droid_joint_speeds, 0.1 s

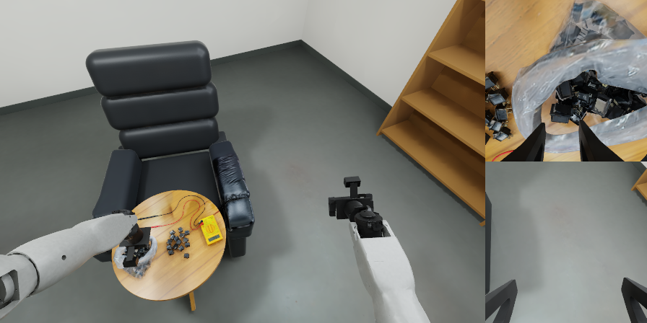R joints 7 -8 -1 97 1 -39 -1, 589 -299 284, 78 -11 -62, 0 -99 17, 89. L joints 42 50 -88 -58 -75 -41 17, 496 451 84, -1 1 -100, -11 99 1, 28. Torso joints -205. Base. Camera 160 60 1022, 63 0 -78, 0 -100 0

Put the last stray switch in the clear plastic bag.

[0.00, 0.00, 0.00, 0.00, 0.00, 0.00, 0.00, 0.01, 0.14, -0.02, -0.24, -0.28, 0.19, 0.10, 0.26, 0.59, 0.000, 0.000, 0.000, 0.00]
